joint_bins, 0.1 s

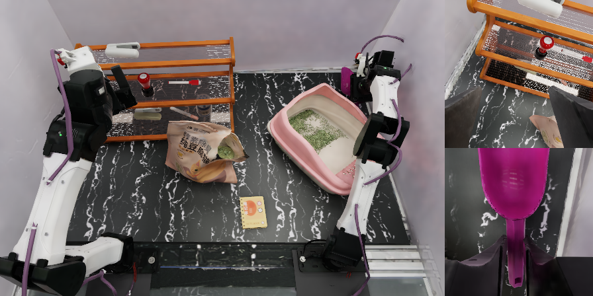R joints -19 150 140 -50 -11 -19, 571 -483 44, 54 1 -84, 6 -100 2, 21. L joints -11 66 83 -40 -26 -17, 332 305 356, 89 28 -35, 33 -94 10, 87. Camera -166 10 934, 51 1 -86, 0 -100 -1

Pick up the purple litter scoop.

128 127 122 132 128 128 0 128 128 128 128 128 128 255
